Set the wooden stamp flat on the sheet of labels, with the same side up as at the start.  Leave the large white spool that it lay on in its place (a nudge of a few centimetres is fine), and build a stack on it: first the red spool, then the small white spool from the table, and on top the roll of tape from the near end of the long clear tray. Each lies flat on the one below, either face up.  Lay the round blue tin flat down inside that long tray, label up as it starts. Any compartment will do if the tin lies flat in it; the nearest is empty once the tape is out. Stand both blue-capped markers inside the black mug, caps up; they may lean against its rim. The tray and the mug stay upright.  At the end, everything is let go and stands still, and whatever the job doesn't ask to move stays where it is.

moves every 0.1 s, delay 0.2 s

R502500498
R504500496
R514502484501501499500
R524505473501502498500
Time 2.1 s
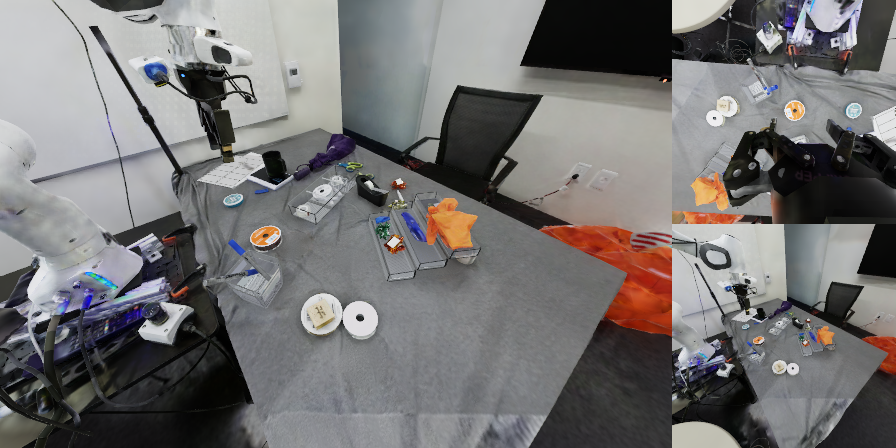C542 R435556372486599491439499579089e339455333

R539516457502502497500
R549527447502502496500
R555542441502502496500
R557553439501502496500
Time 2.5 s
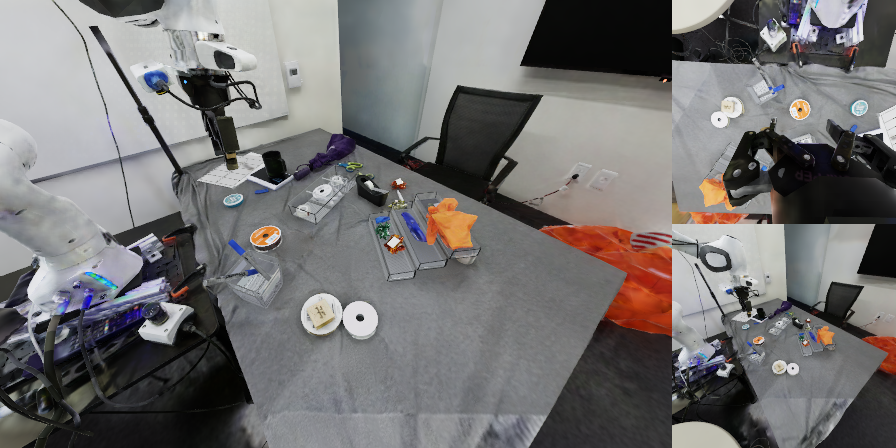C542 R442560362488599494442498581089e342455333

R558560440500502496500
R558563441500502496500
R559563443501502497500
R561563443502502497500
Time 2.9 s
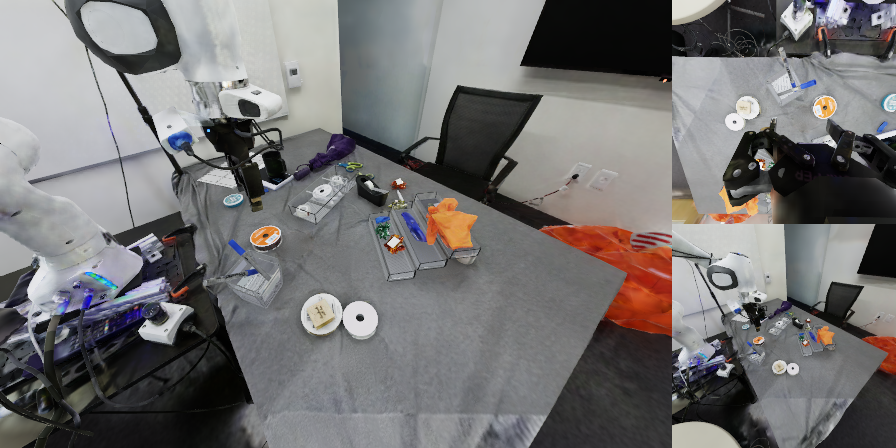C542 R456576344493600496445499584089e356455338

R562563442502502496500
R564564440501502496500
R559565445501502496500
R555565450500501497500
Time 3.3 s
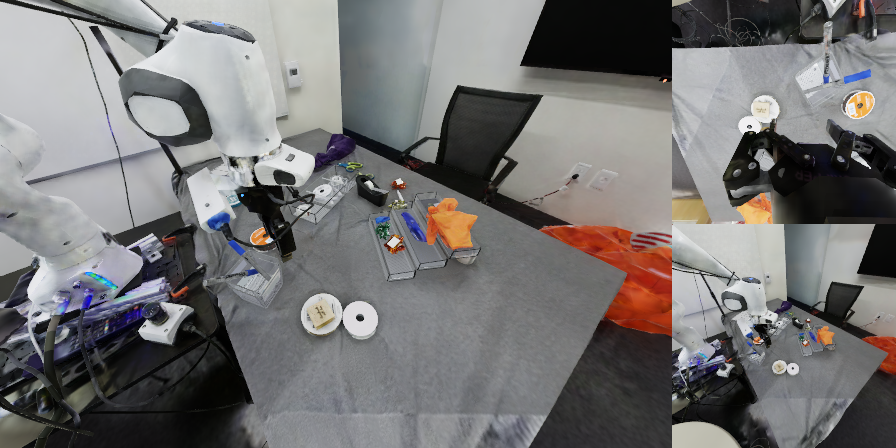C542 R471594327497600500449499586089e376461343

R544559465
R534552478501499498500
R524535490
R518521497
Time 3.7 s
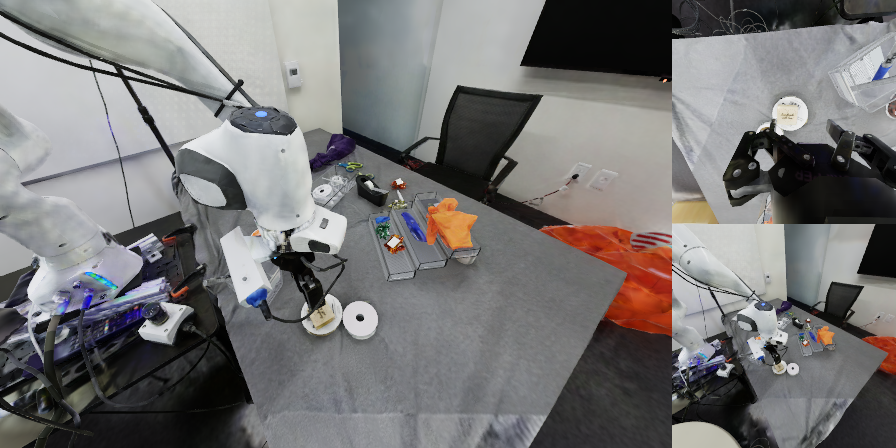C542 R482612314498600499451500587089e395472345

R514508499
R511500501501499497500
R509498500501499497500
R508498500
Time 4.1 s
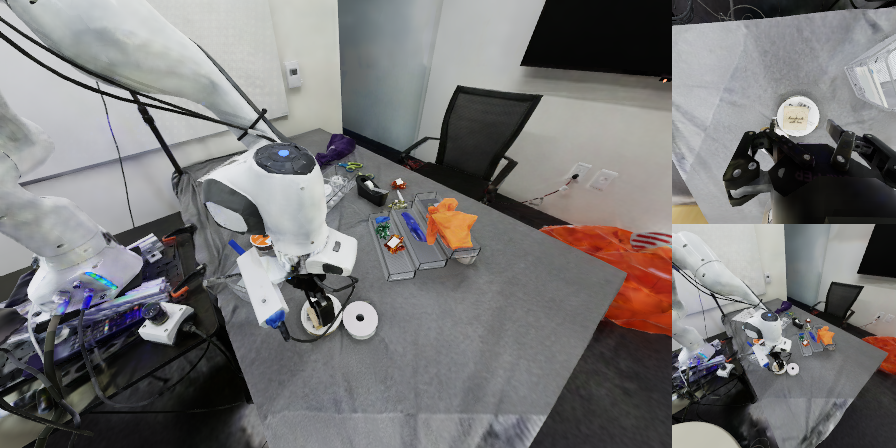C542 R484618313498600499450500587089e401477345

R507498500
R506499500
R505499500
R503500500
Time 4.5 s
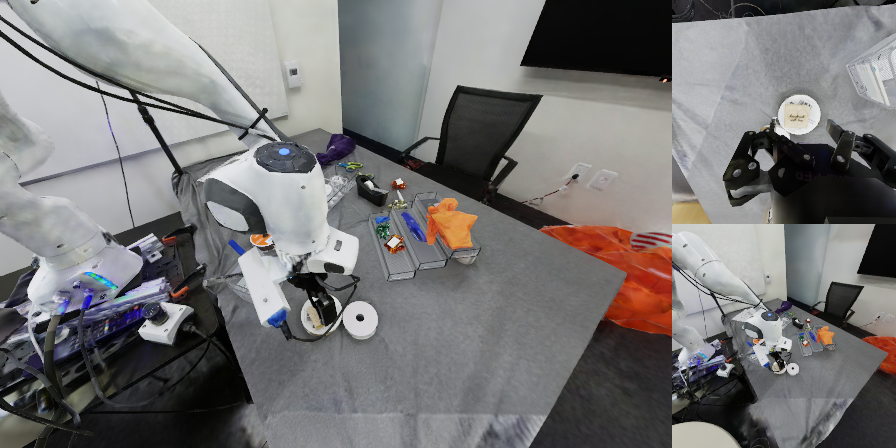C542 R485617313499600499450500587089e401477345

hold
hold
hold
hold
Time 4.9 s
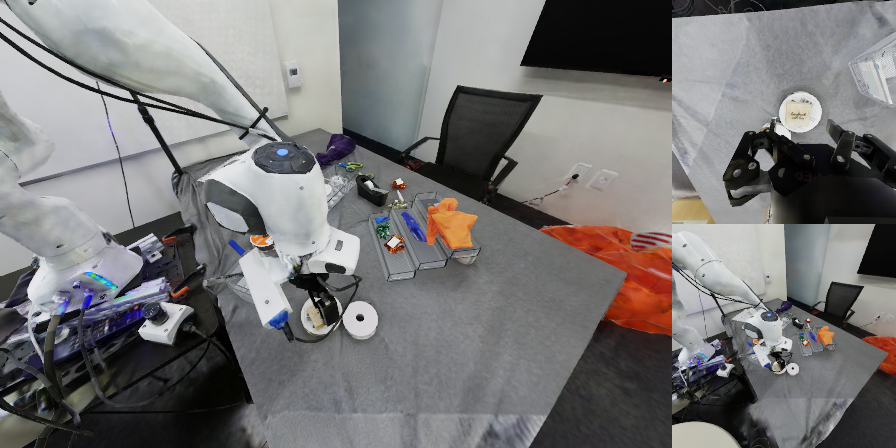C542 R486617313500600500450500586088e401477345

R500502500500501500500
R500504499500502500500
R500513499
R500522499
R500529499
R500533499
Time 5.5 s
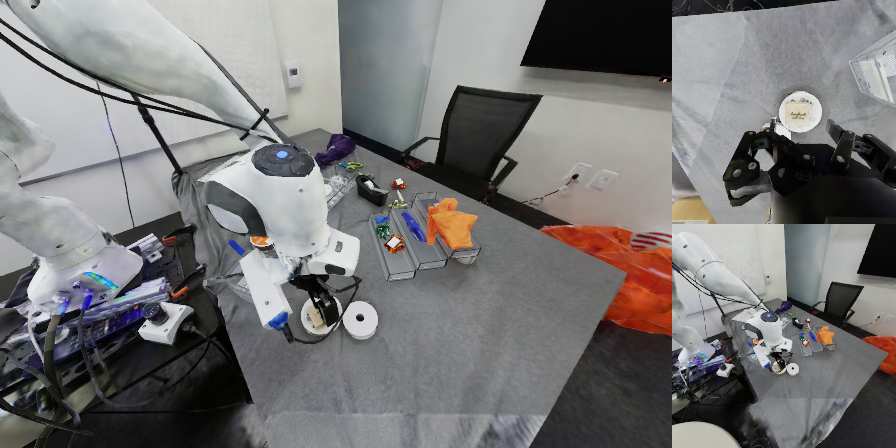C542 R486619313501600501451500587088e402478345

R501526498
R502518498
R503509498
R503503499
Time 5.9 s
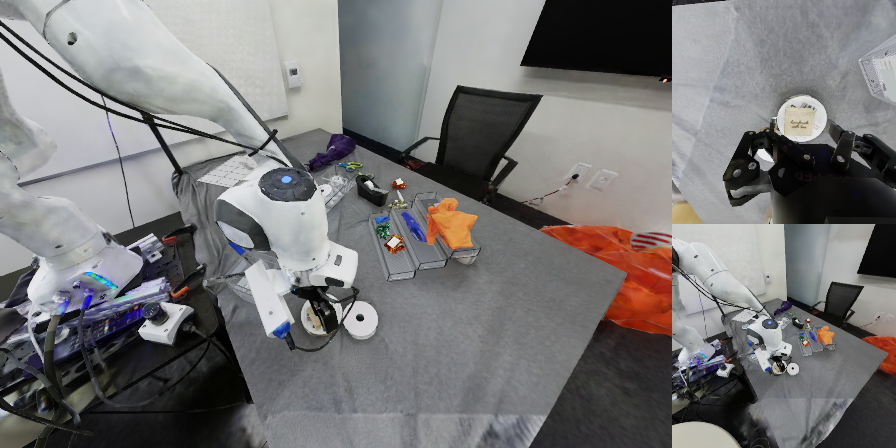C542 R485627313500600500451500587088e406482344

R502500499
hold
hold
hold
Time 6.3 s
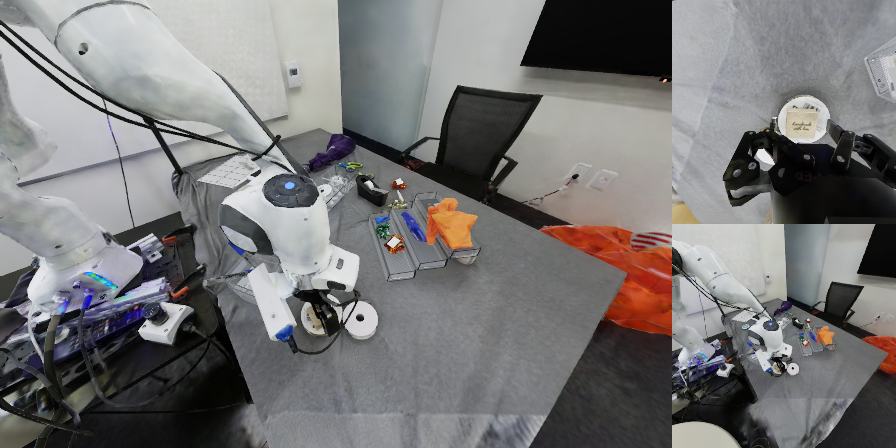C542 R486628313500600500451500587088e407483344

R500501500500500501460
R500501500500500501460
R500501500500500501460
R499501501500500501460
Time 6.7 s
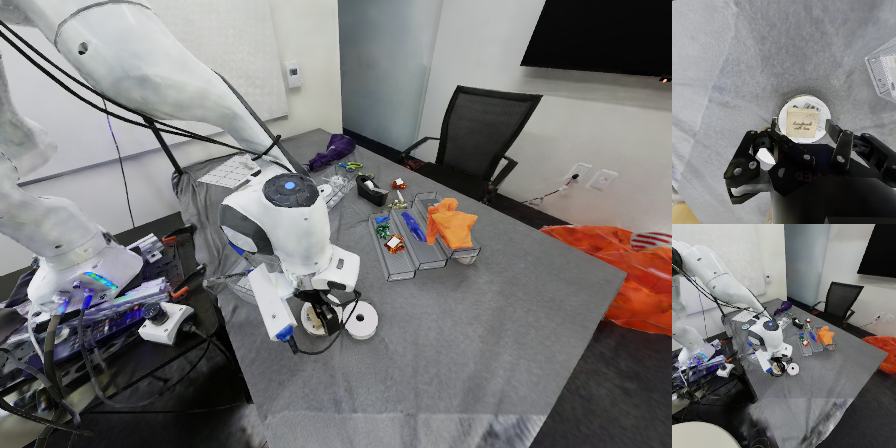C542 R486628313500600500451500587074e407483344

R499500501500500501460
R499500501500500501460
R499500501500500501460
R499500501500500501460
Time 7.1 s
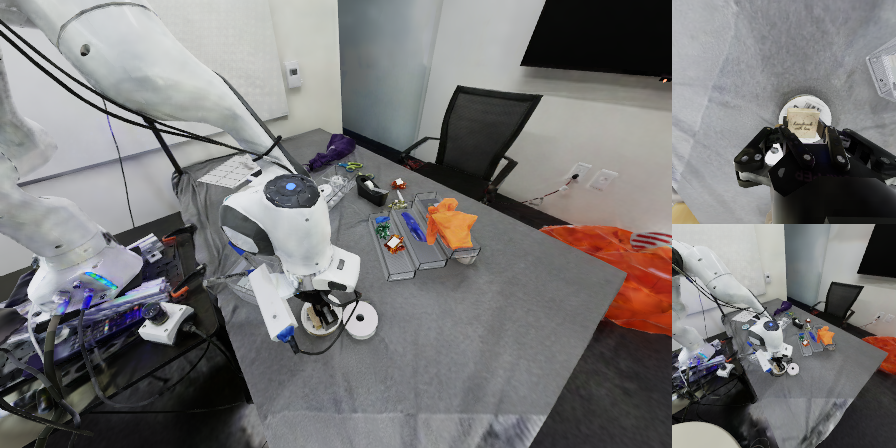C542 R486628313500600500451500587052e407483344

R499497501500500501460
R499494501
R499479500
R498465500
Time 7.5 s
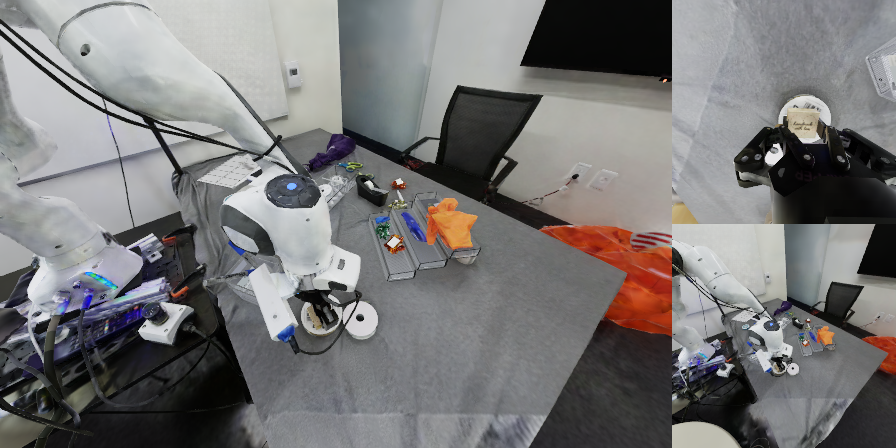C542 R486628313500600500451500587052e407483344

R494446504
R489432509
R476425526
R463423540500500500490
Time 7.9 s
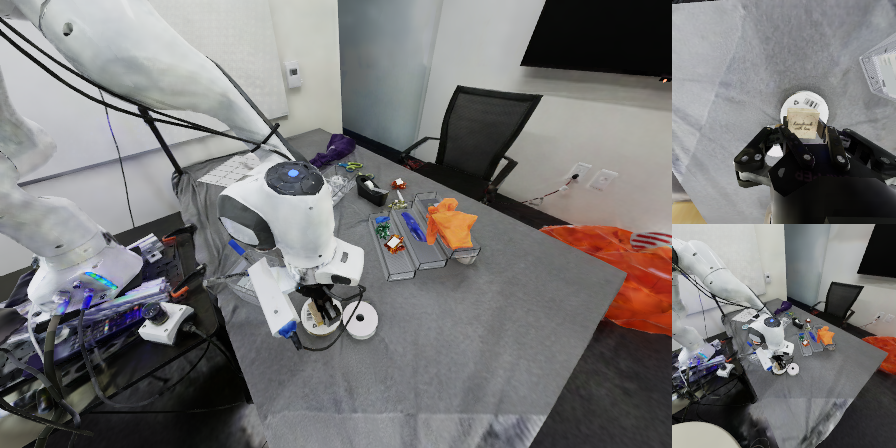C542 R488619313500600500450500587052e402478345

R449428555
R440432563500499500490
R435447566
R434461566501499500490
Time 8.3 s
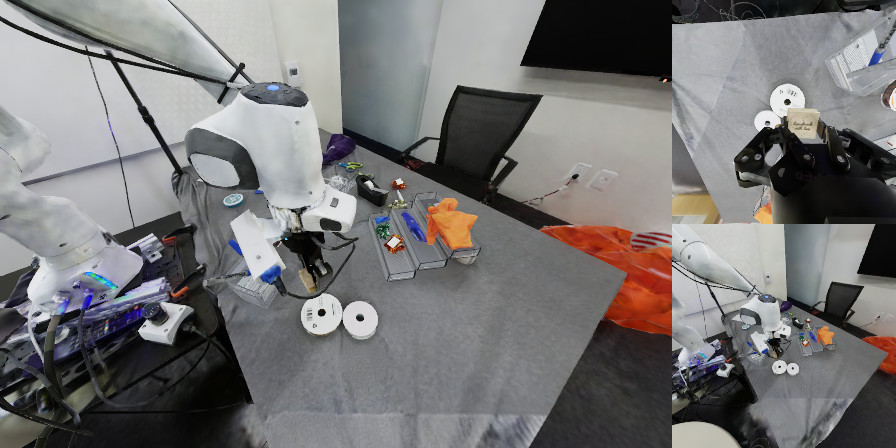C542 R482598326500600499449500586052e387467346

R434477565501498500490
R436488563
R438494563500498499490
R441496563
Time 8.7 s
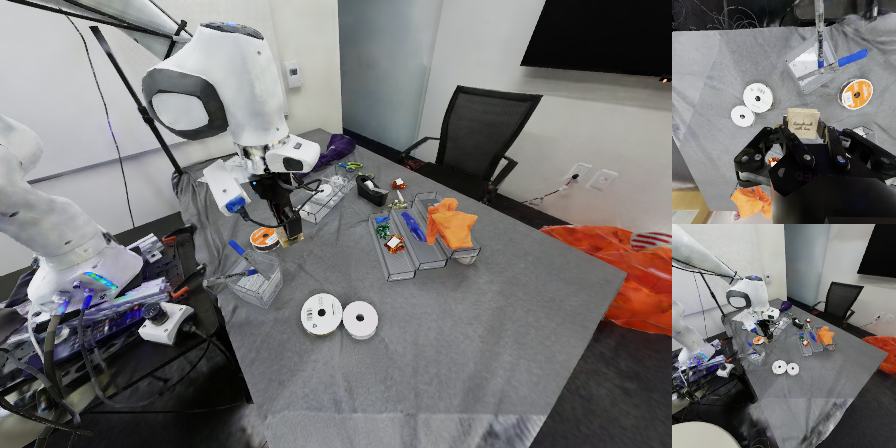C542 R467589346499600500447499585052e369458344

R444496562500498498490
R446496562501498497490
R448496561501498496490
R448497561500499496490
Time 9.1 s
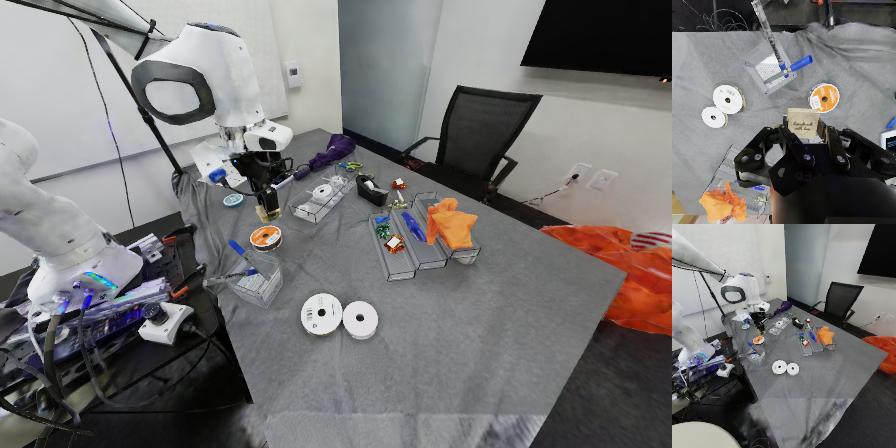C542 R451589366496600500444498583052e359455343

R449497560500499496490
R450497560500499496490
R451498559501498496490
R451498559501498496490
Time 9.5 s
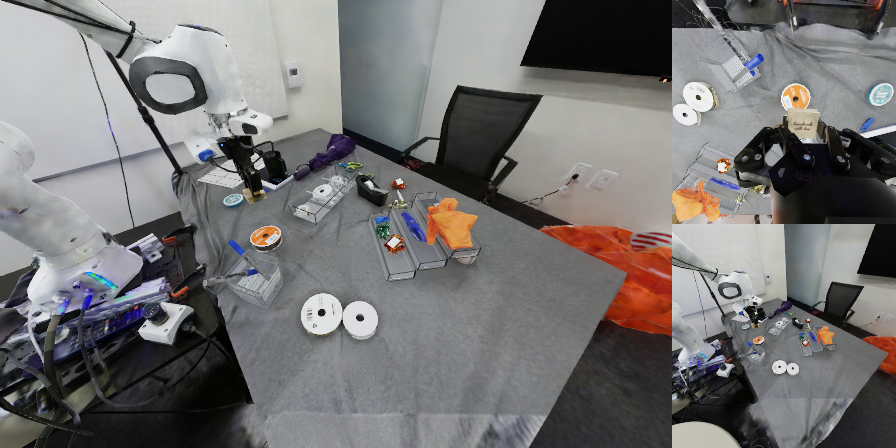C542 R437589386497600499442499581052e353455343

R451499560501499497490
R451499561502500497490
R452499561502500498490
R452499561502500498490
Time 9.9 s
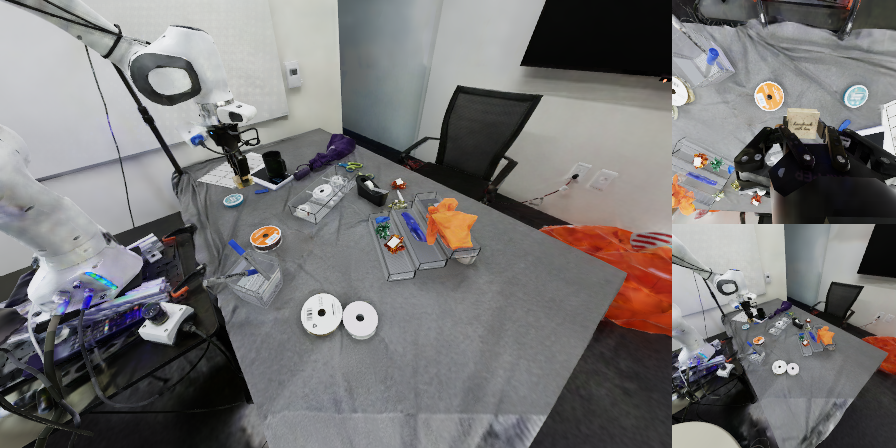C542 R423588405498600498439501579052e350454345

R454500562502500498490
R455500564502500499490
R456502566502500499490
R457503567502500500490
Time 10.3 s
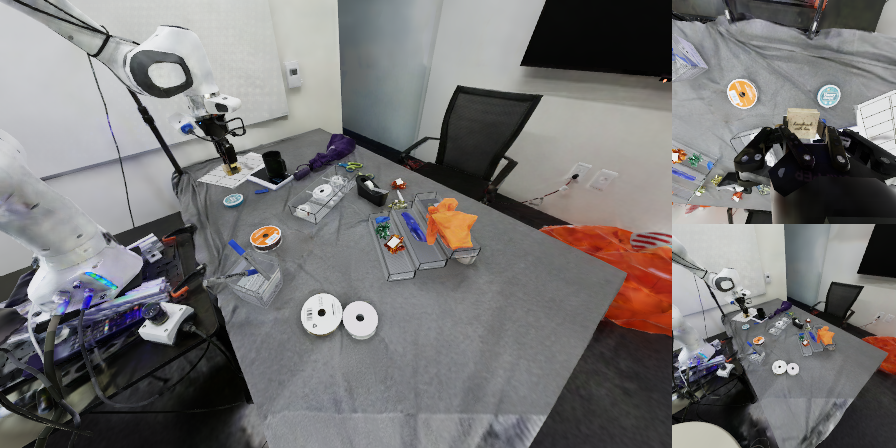C542 R409587423500600499437501577052e349454348

R457504567501500500490
R457504567501499500490
R457504567
R457504567500499500490
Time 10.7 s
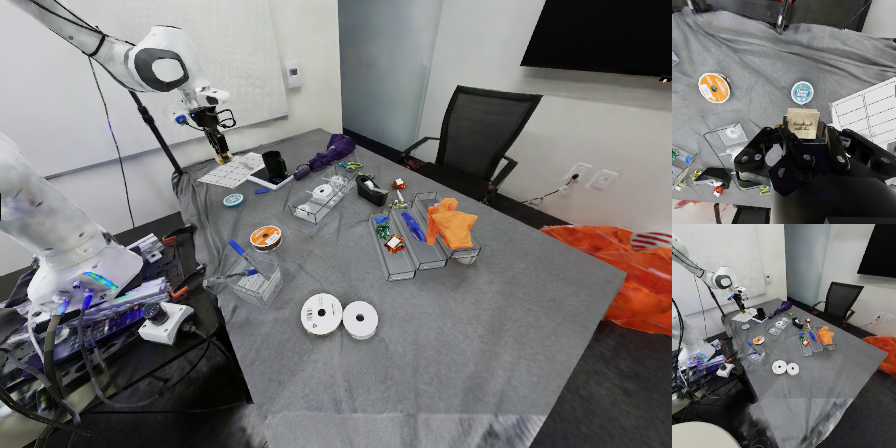C542 R395587443500600500435500576052e350455355

R458504566
R459504565499499500490
R459504564
R460504563498499499490
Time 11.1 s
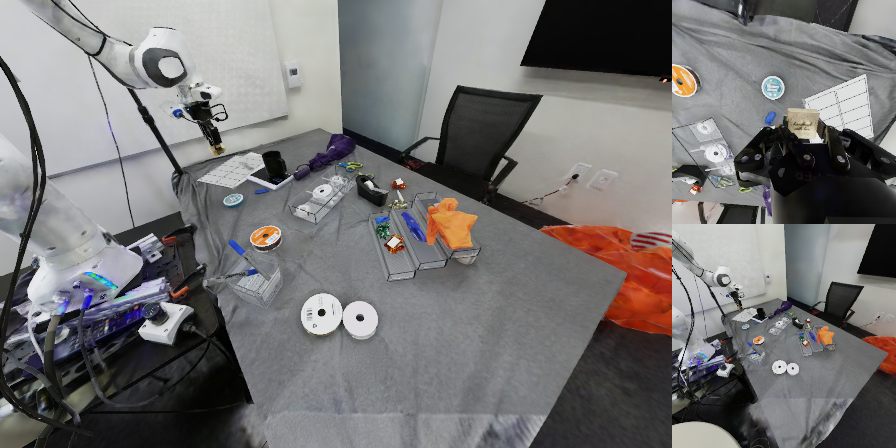C542 R381587463499600502433498574052e353458365

R465507556
R470510550498499498490
R481522535
R490533522
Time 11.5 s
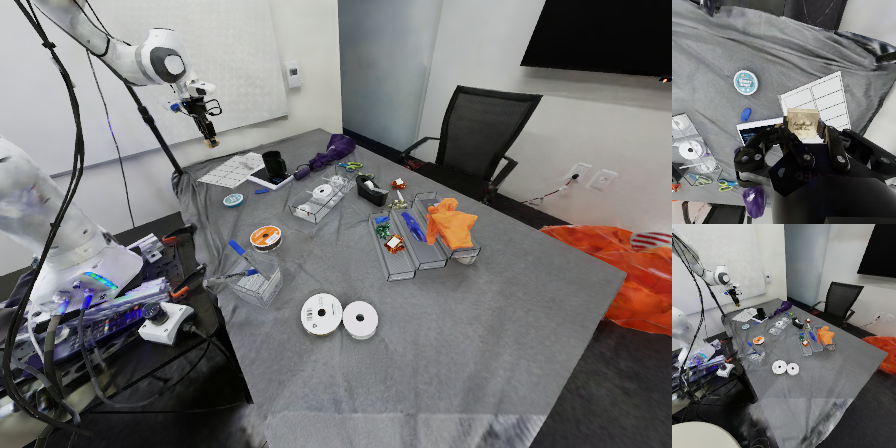C542 R369588480499600502431498573052e356463376

R497547511
R501556506
R502562505
R501565505
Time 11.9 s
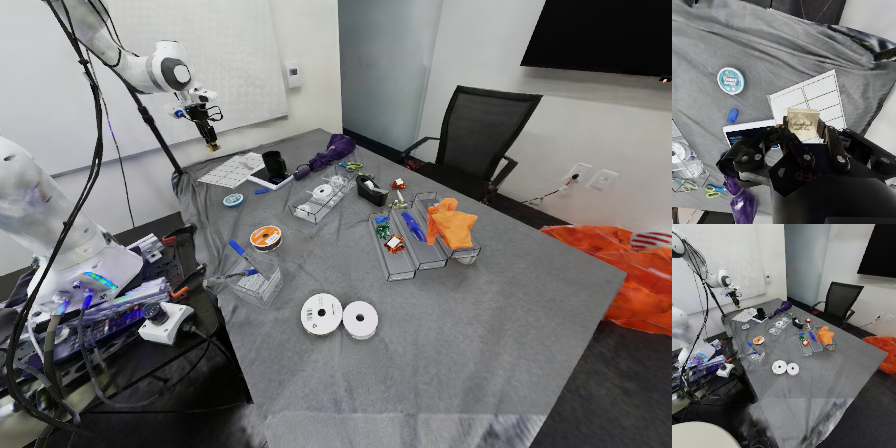C542 R366599485498600499431499572052e360469386

R500564505
R500563506
R500554506
R500545507
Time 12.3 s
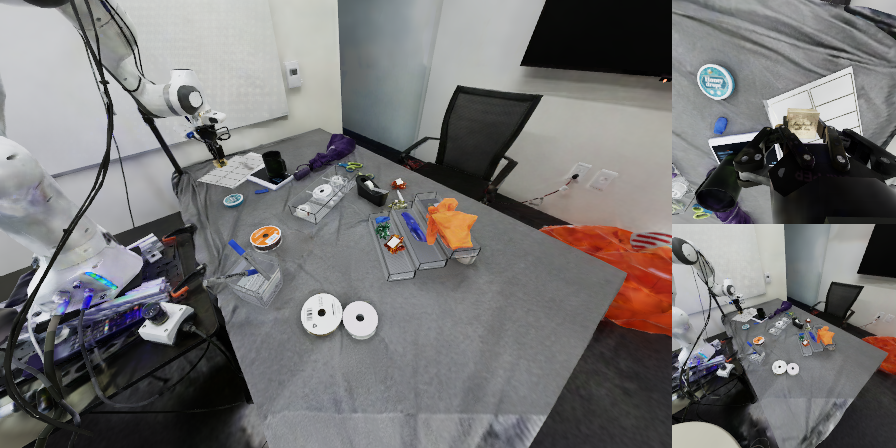C542 R366618484498600499431500573052e363476395

R500531507
R501520507502500498490
R501511506502500497490
R501506505502500497490
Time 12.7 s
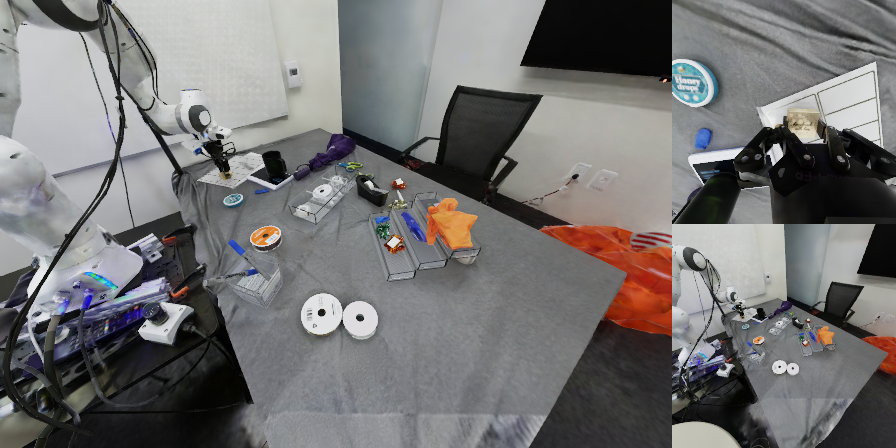C542 R366630485498600498431499573052e365483401

R501503504502500497490
R500502503502500497490
R500501503502500497490
R500501502502500497490
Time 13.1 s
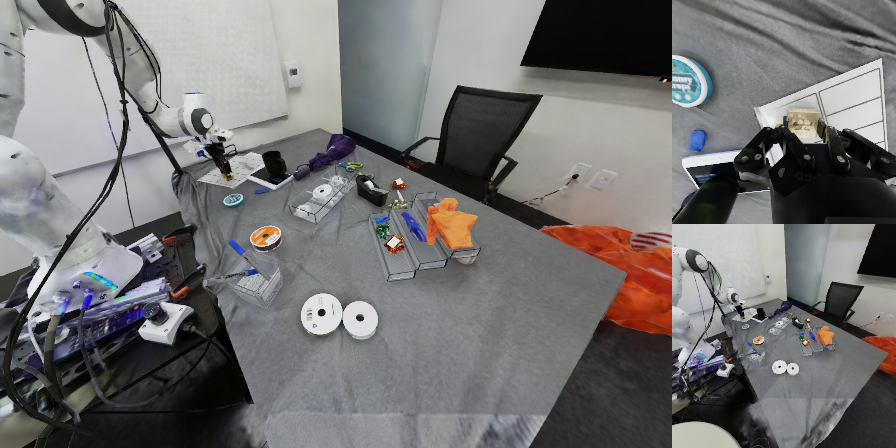C542 R367631485498600499431499573052e365485402

R500501502502500497490
R500501502502500497490
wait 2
R499501498
R500500497
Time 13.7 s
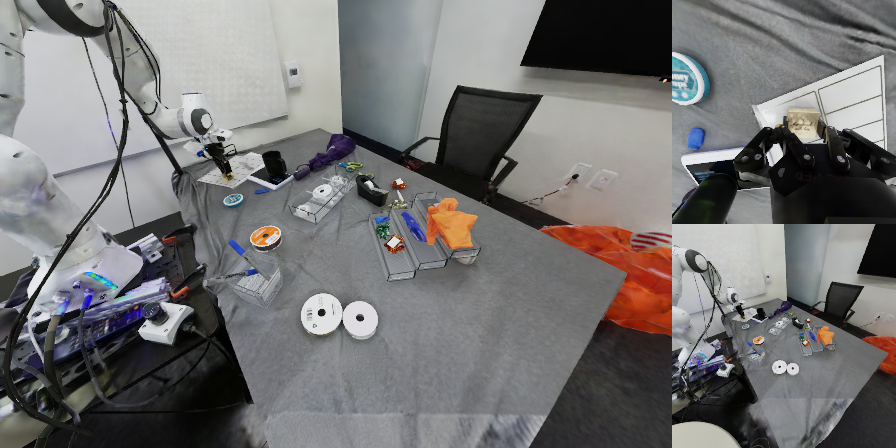C542 R366632486500600500431500573052e364485403

R501500497
R501499498
R501499498
R501499498
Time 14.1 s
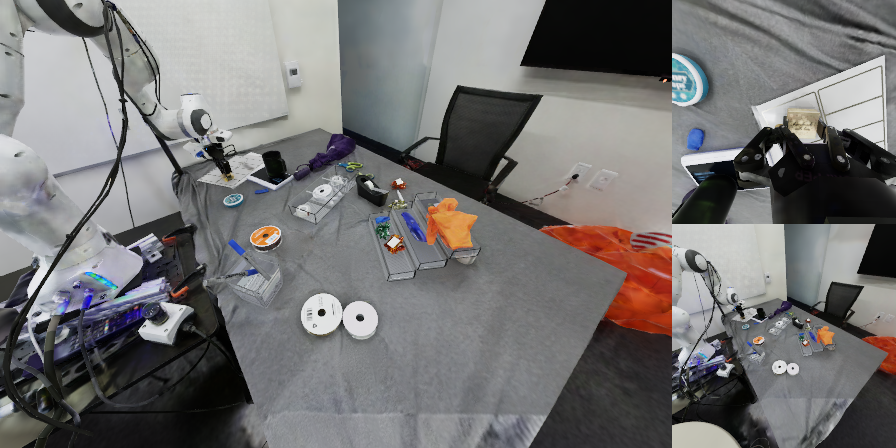C542 R366632486500600500431500573052e364485403

R501498498499500500521
R501498498499500500521
R501493498499500500521
R500488499499500500513
R500475499
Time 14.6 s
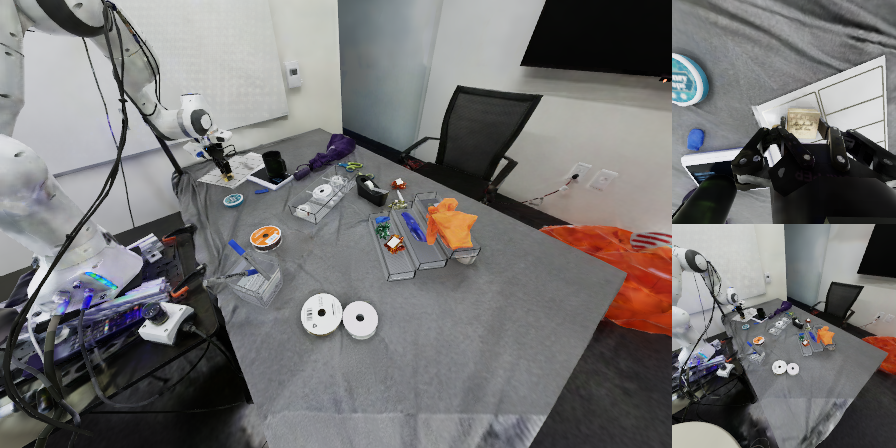C542 R367632486500600500431500573069e364484402

R500465497
R506467487
R511474477
R525484458498500502500
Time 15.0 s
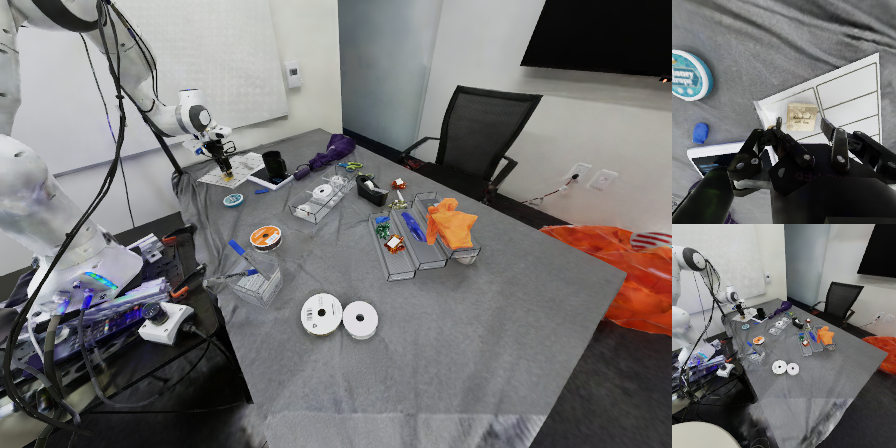C542 R368626487502600502431500573072e364482400

R536492443498500503500
R546495434499499503516
R550495431500499503516
R550493430500499503513
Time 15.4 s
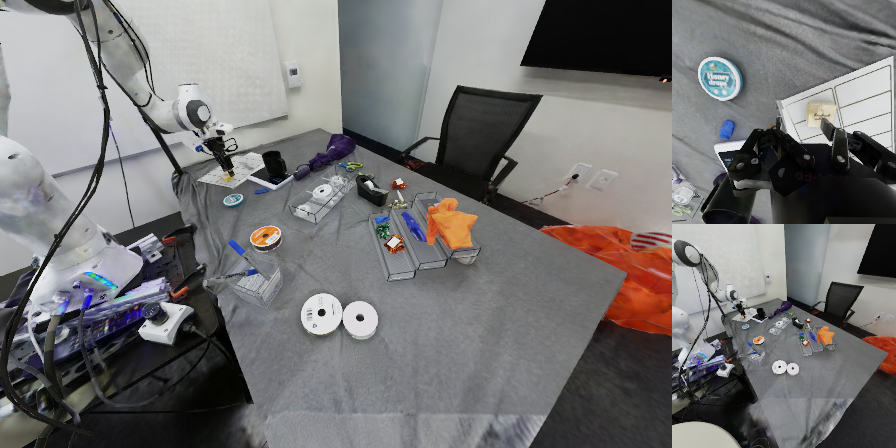C542 R379624474502600500432502574076e366476393

R549492431
R549491432
R549492433
R549492434
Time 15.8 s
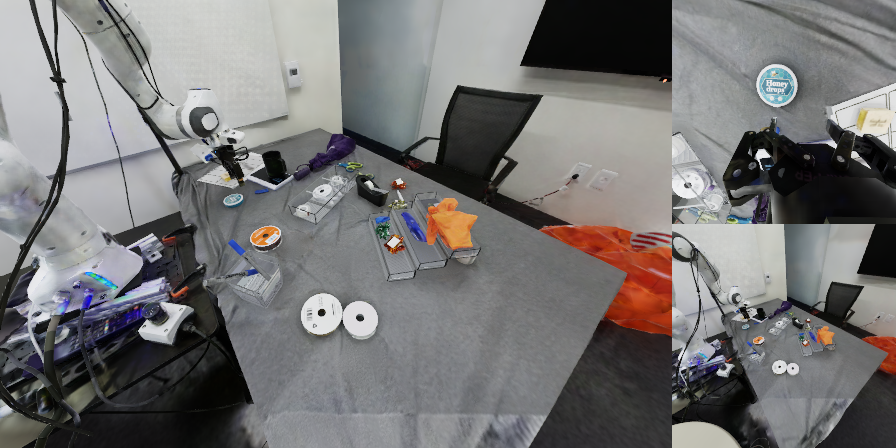C542 R396624452501600498433502574088e371471383

R550493435502498501500
R550493436502498501500
R551494437
R552494438
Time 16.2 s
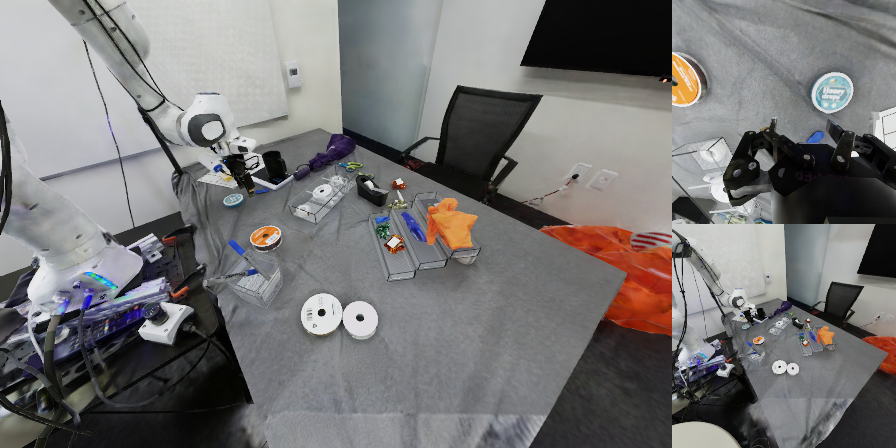C542 R412623431500600498433502574088e375467373

R553494438
R554495439
R554495439
R550497445
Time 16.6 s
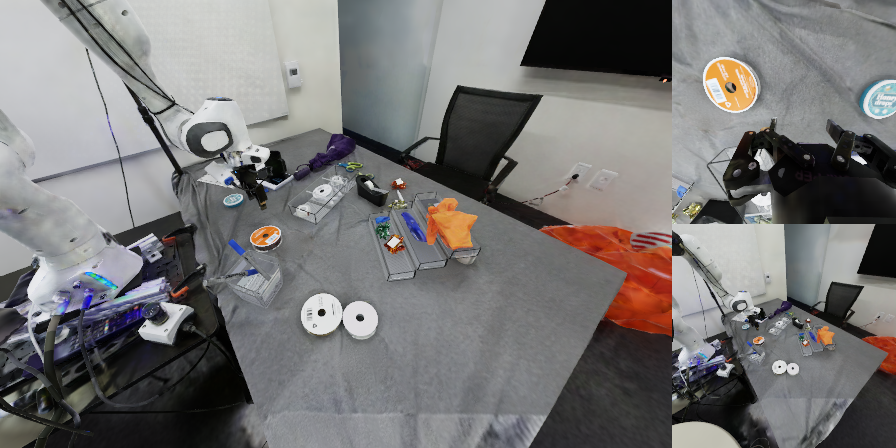C542 R429623410500600498433501574088e379466365

R547499450
R535504468
R525508484
R515509498502498501500
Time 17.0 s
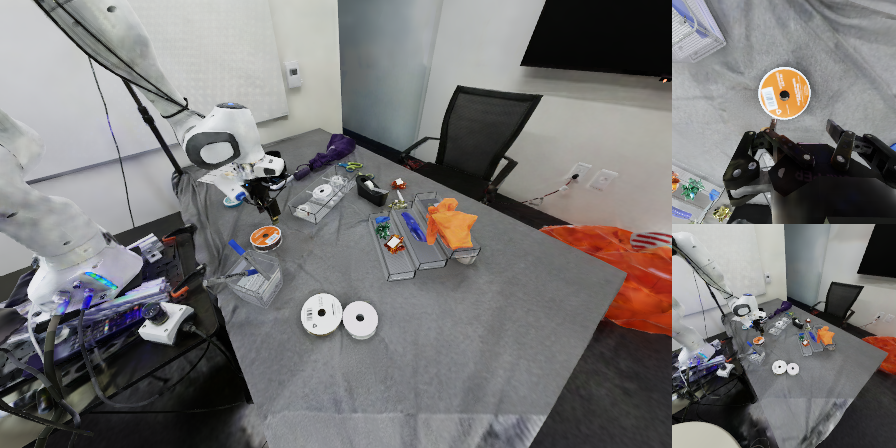C542 R442623391500600498433502574088e383466359

R510509506502498501500
R508506508
R508504508
R508503508
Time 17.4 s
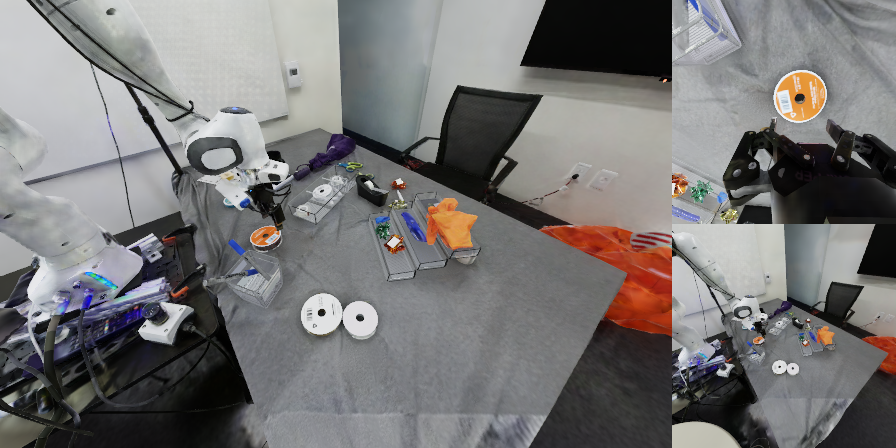C542 R444624389500600498433501574088e385466358

R508503508
R507503507
R504503505
R502502503
